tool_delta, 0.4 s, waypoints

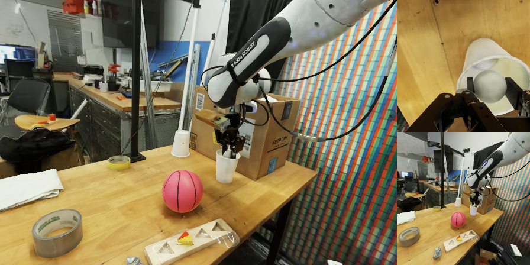R 140 298 708, 14 99 9, -55 0 83, 39. Camera 404, 3 30 95, 99 -10 0

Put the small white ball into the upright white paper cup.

R502506518500499501500
